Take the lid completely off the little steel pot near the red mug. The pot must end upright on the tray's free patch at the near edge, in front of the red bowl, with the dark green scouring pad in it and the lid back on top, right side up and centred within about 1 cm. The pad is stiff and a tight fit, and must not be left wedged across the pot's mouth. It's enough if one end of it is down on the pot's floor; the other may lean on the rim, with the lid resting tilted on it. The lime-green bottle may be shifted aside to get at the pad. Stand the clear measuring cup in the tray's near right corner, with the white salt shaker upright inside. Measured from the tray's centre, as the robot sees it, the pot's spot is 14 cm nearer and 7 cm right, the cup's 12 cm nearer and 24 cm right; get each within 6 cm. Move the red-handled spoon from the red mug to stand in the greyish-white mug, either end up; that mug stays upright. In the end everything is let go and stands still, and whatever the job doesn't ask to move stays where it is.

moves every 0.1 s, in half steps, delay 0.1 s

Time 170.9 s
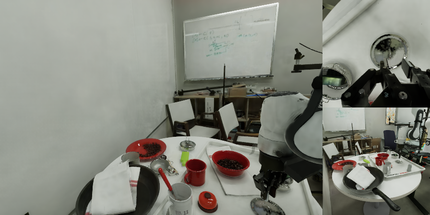C514 R582604351500600500406500467030e620442313

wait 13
R500512500
R500526500
R500540500
R502552501502500501500
R498558506
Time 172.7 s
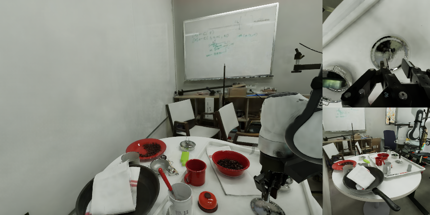C514 R582605350500600498405500468030e620443314

R496560509504500501500
R494554511
R492550511
R492542511
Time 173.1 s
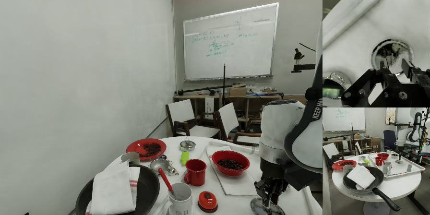C514 R583611350501600498405500469030e617446317

R493538510
R494530511
R494524511
R494520511
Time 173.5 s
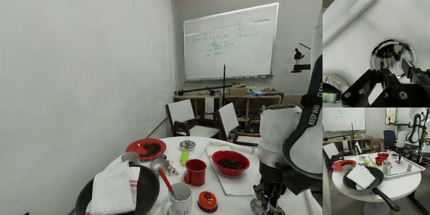C514 R583613350501600498405500469030e615448319

R494518508
R494518508
R495518506
R498518506503498502470
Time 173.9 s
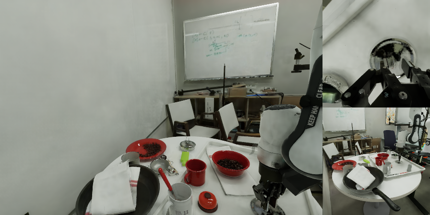C514 R582614350501600499405500469030e614449319

R499514504502498501470
R499508504500500500472
R498502503500500500481
R497496500500500500490
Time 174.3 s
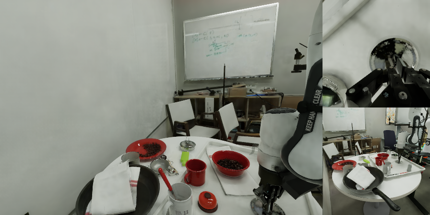C514 R582616351500600500405500468007e613451321

R498494499
R501496498
R501496498
R501496498
R501496498
R501496498
R501496498
R503476500
R503456500
R507420500
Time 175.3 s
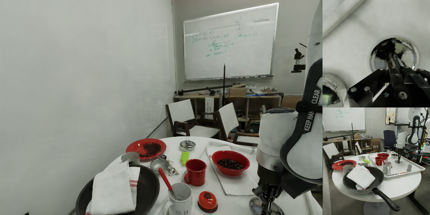C514 R581616351500600500405500468003e613450320

R513388500
R536386515494500498497
R555394527491500498497
R576426545488500496497
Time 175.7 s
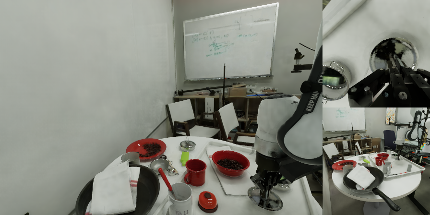C514 R581605354499600499405499468003e619443315

R589458558486498495497
R573482545489498494497
R571496546488498493497
R564500551488496493497
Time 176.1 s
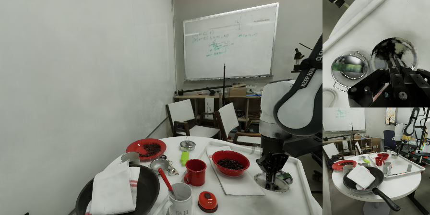C514 R591597362500600494405498469003e628438315

R562500557486496495497
R565500567486496495497
R565504567488498493497
R563508565488498493497
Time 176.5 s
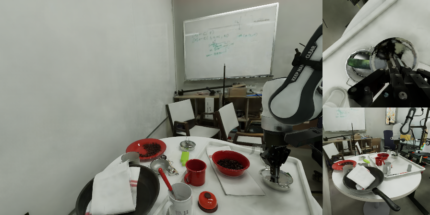C514 R599596368500599487405497469003e632438319

R557510561489496492497
R553512555489496492497
R540512540492496491497
R535518537493496492497
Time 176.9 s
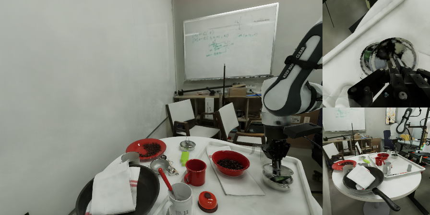C514 R606596376501598482405496469003e633440323

R533522533493496492497
R531520526495498494497
R528526523495498494497
R524528518496498495497
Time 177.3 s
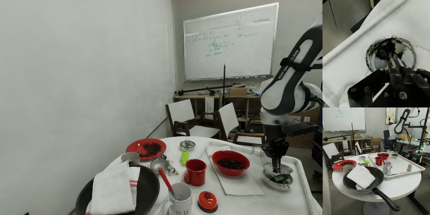C514 R609597379502598480405496469003e633441325

R519530514496498495497
R516530512496498495497
R513530510
R510528510
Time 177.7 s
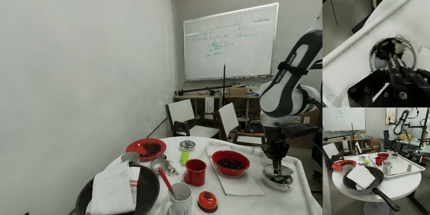C514 R611600380503598479405496469003e632443328

R508526509
R507524510
R507520510
R506516509
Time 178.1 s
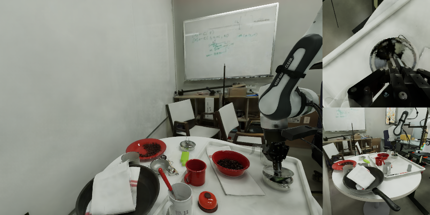C514 R611602380504598478405497468003e631445329

R506514509
R504512511
R506510509
R504508508
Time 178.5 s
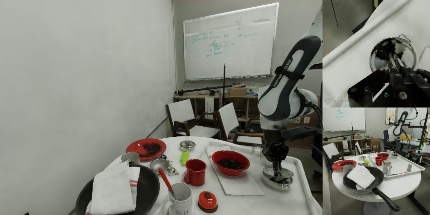C514 R611603381504597478405497469003e631445330

R504506505
hold
hold
hold
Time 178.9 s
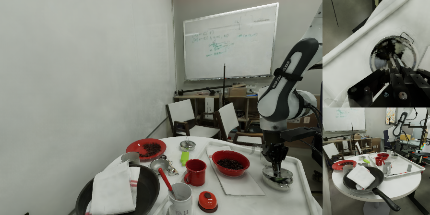C514 R612604381504597478405497469003e631446331

hold
hold
R501498498501500498527
R501498498501500498527
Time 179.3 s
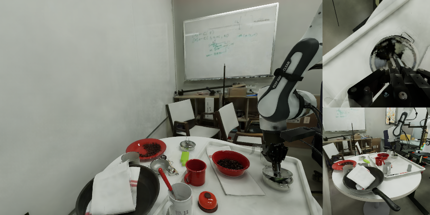C514 R612604382504598478405497468004e631446331

R501498498500502500525
R500498497500502500517
R500498497500502500509
hold
